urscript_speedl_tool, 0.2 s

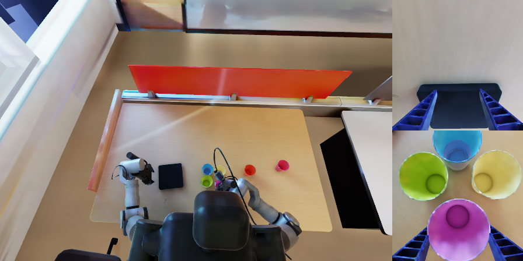R 158 1243 237, -25 92 31, 79 0 62, 75. L -289 1282 300, 17 98 2, -11 0 99, 64. Camera 1337, 0 89 45, 100 0 0

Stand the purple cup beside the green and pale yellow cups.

speedl(in_tool([0.002, 0.001, -0.001, 0.00, 0.00, 0.00]), a=5) # right
rq_move(170) # right
speedl(in_tool([0.000, 0.000, 0.000, 0.00, 0.00, 0.00]), a=5) # left
rq_move(96) # left
